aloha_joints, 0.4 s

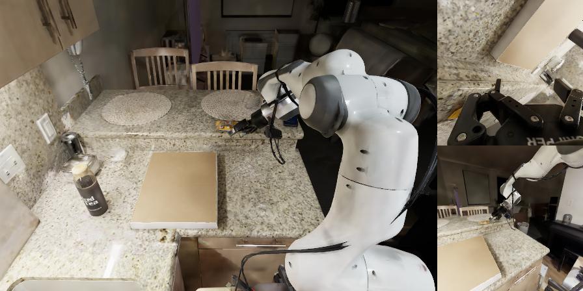R joints -11 24 13 -106 56 125 -69, 660 159 184, 13 74 -66, -61 58 53, 87. Camera -204 271 807, 79 -4 -62, -5 -100 0
[-0.197, 0.425, 0.227, -1.848, 0.970, 2.179, -1.206, 1.00]

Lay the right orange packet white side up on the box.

[-0.210, 0.613, 0.235, -1.512, 0.869, 2.065, -1.347, 1.00]
